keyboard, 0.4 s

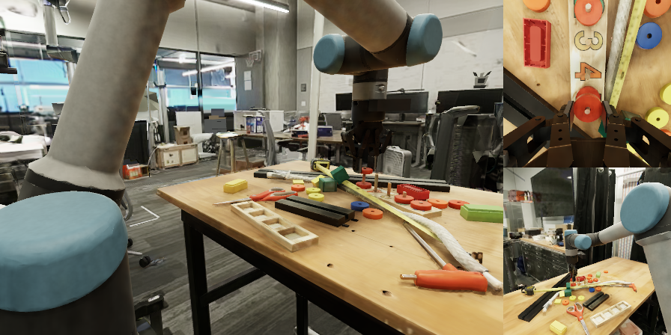R 276 146 696, 0 100 0, -94 0 -34, 33. Camera 218, 0 21 98, 100 2 0

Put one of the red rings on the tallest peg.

> f13 x33
